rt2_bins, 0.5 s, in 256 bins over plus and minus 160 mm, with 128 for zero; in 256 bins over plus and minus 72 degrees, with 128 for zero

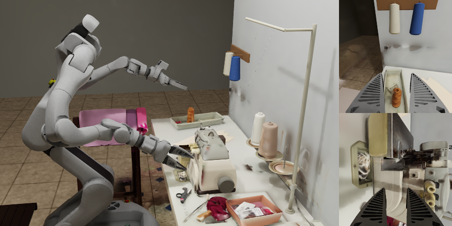R 447 -223 105, 87 3 -49, 49 2 87, 56. L 513 462 272, 88 19 -43, 21 -98 1, 73. Camera 214 -1732 904, 9 93 -34, 100 -10 0

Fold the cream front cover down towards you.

0 131 128 119 128 128 128 135 128 128 128 128 128 128 96
